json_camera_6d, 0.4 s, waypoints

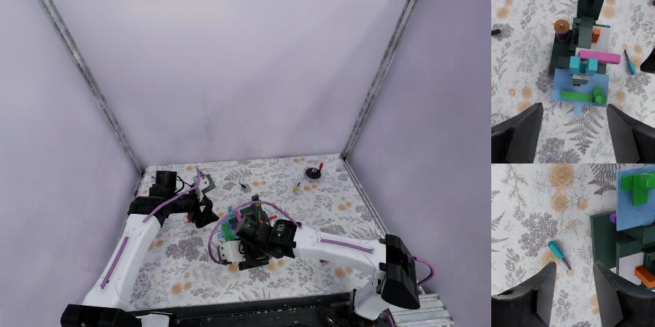R 24 311 733, -41 53 75, -22 -85 48, 40. L -112 156 725, 78 8 62, 46 61 -65, 66. Camera 879, -2 -70 -72
{"right": {"position": [0.024, 0.311, 0.733], "rotation": [-0.885, -0.027, -0.465, -0.224, -0.850, 0.477], "gripper": 0.040}, "left": {"position": [-0.112, 0.156, 0.725], "rotation": [0.425, -0.791, -0.439, 0.455, 0.607, -0.652], "gripper": 0.066}}

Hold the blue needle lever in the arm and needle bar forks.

{"right": {"position": [0.055, 0.353, 0.775], "rotation": [-0.739, 0.599, -0.308, -0.654, -0.531, 0.538], "gripper": 0.039}, "left": {"position": [-0.119, 0.145, 0.686], "rotation": [0.111, -0.737, -0.667, 0.360, 0.655, -0.664], "gripper": 0.067}}
